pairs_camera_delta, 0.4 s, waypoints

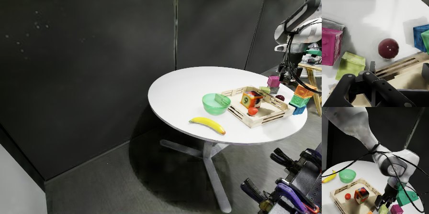R 710 -141 885, 7 88 47, -4 47 -88, 74. Camera 542, -4 -83 -56

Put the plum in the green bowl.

position x=+8 y=+95 z=+54 rotation rx=-2.4 ry=+4.4 rz=+1.9 grip=+1
